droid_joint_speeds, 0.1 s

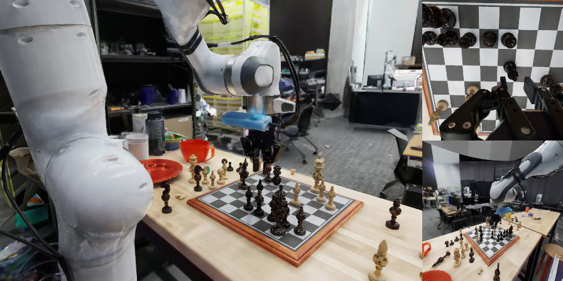R joints -1 -9 6 -139 2 132 3, 470 46 124, 1 0 -100, -2 100 0, 28. Camera -104 -389 395, 64 72 -25, 75 -67 -1

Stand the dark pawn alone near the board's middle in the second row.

[0.00, 0.07, 0.02, 0.02, -0.01, 0.04, 0.03, 0.66]
